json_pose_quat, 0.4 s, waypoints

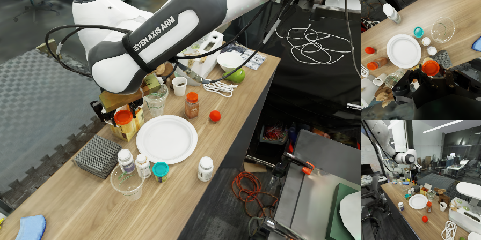R 674 119 199, 1 0 -100, 42 91 0, 52. Camera 295 430 723, 34 -56 -75, -86 -52 0
{"arm": {"position": [0.674, 0.119, 0.199], "rotation": [0.003, 0.214, 0.977, -0.001], "gripper": 0.052}}

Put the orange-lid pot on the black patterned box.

{"arm": {"position": [0.739, 0.172, 0.184], "rotation": [-0.002, 0.257, 0.967, 0.001], "gripper": 0.011}}
